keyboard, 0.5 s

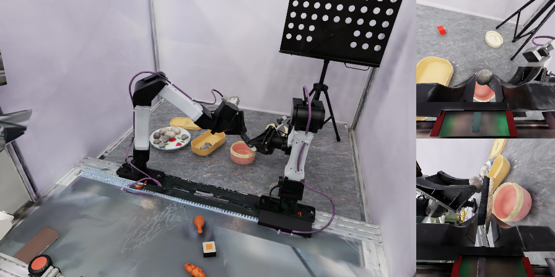R 194 709 1014, -80 16 57, 36 90 26, 32. L 147 674 1077, 54 35 77, 84 -29 -45, 42. Camera 817, 0 56 83, 100 0 0

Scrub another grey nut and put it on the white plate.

R> a2 f1 s4 k1 q1 x32 L> a10 w27 q3 x42
